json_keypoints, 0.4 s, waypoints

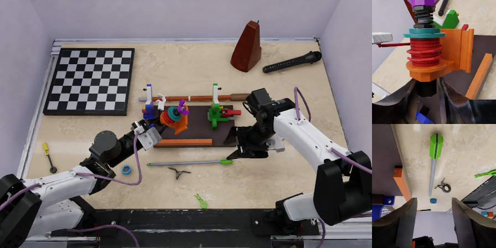R 204 -144 99, -3 31 -95, -99 -11 0, 47. L 266 66 173, 61 -79 1, -70 -55 -46, 25. Camera -165 -13 957, 48 1 -88, 0 -100 -1
{"right": {"points": [207.7, -181.4, 212.6, 237.2, -140.8, 98.6, 170.6, -148.0, 98.5]}, "left": {"points": [192.0, 160.5, 171.8, 250.0, 53.5, 162.3, 281.4, 78.1, 182.8]}}

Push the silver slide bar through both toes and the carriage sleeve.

{"right": {"points": [202.9, -183.7, 191.4, 234.8, -153.1, 75.0, 168.4, -155.5, 75.1]}, "left": {"points": [190.8, 159.2, 171.2, 252.5, 55.1, 164.2, 275.7, 73.1, 179.2]}}
